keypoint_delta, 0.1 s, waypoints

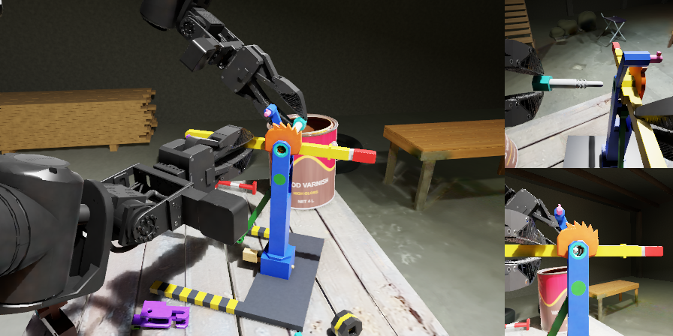R -7 212 561, 56 0 83, -1 100 1, 16. L 85 206 668, 71 63 -32, -59 78 20, 21. Camera 467, 0 41 91, 100 0 0

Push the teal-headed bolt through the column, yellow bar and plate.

R500500501503516498503484498 L500500501513483494488515502
